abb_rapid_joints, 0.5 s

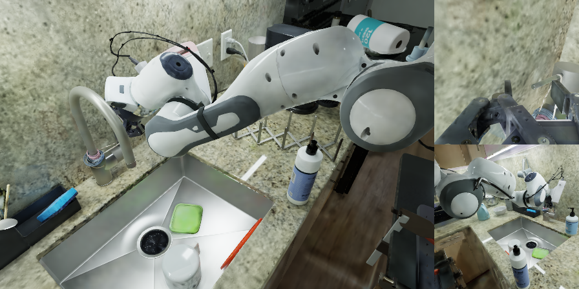R joints -8 86 15 -37 -26 169 -82, 940 -7 323, 73 1 -69, -69 -1 -73, 50. Camera 369 401 795, 37 -66 -65, -87 -49 0
MoveAbsJ [-7.6,86.2,15.3,-37.5,-25.5,168.8,-82.4], vmax, fine, tool0;
g_MoveTo 50.0;

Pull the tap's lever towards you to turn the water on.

MoveAbsJ [-3.9,84.4,7.1,-40.0,-9.2,170.6,-90.2], vmax, fine, tool0;
